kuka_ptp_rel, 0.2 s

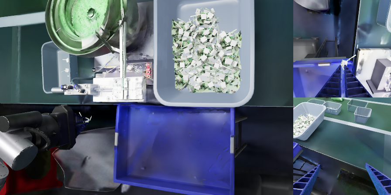R joints 55 -46 -43 -126 -110 47 -146, 231 -410 199, 73 32 -60, 39 -92 -2, 103. L joints 9 65 2 -130 58 87 -36, 241 352 91, 10 3 -99, 99 6 10, 9. Camera 301 -201 856, 2 41 -91, 1 -91 -41

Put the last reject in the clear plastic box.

L: PTP_REL {A1 2.17, A2 1.66, A3 4.36, A4 -0.08, A5 2.93, A6 -0.41, A7 0.35}
L: GRIP(0.0)
